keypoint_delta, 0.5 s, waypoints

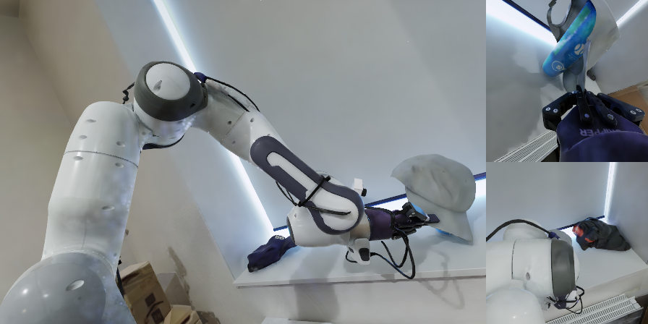R 354 314 592, 92 38 1, 27 -64 -71, 5. Camera 410, 2 -3 100, 89 45 0

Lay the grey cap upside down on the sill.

R500470490501497497499503503
